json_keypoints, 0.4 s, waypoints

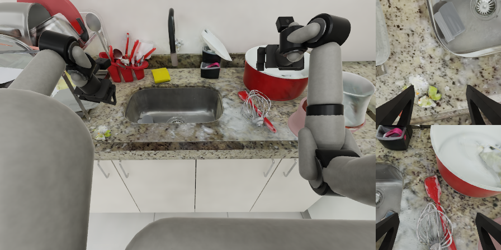R 643 -200 225, 72 1 -69, 1 -100 0, 86. L 570 363 130, 38 -5 -92, -18 -98 -2, 58. Base. Camera 65 59 532, 70 3 -72, 2 -100 -2
{"right": {"points": [556.6, -200.8, 307.5, 642.8, -146.7, 224.7, 643.7, -252.9, 224.5]}, "left": {"points": [524.9, 369.2, 241.1, 563.3, 324.8, 129.5, 577.2, 401.1, 130.9]}, "base": [0.0, 0.0, 0.000]}

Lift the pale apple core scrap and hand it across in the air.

{"right": {"points": [556.6, -200.6, 307.7, 642.9, -146.4, 224.9, 643.9, -252.7, 224.6]}, "left": {"points": [510.3, 390.4, 203.2, 521.3, 347.5, 85.0, 541.5, 423.0, 85.3]}, "base": [-0.2, -0.1, 0.000]}
